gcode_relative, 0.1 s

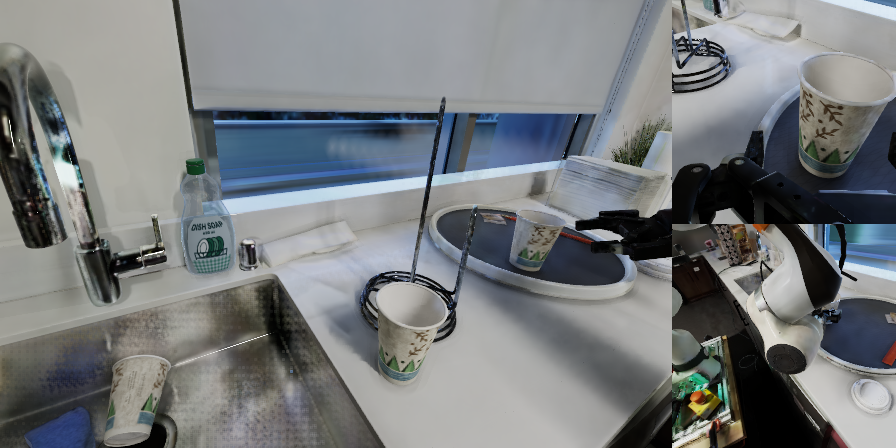R 522 -134 116, 66 68 -33, 73 -68 6, 85. Camera 228 513 352, 84 -36 -41, -38 -93 5

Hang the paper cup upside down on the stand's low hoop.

G91 G1 X0.2 Y0.4 Z-0.7 A0.3 B0.0 C-0.3 S85.0
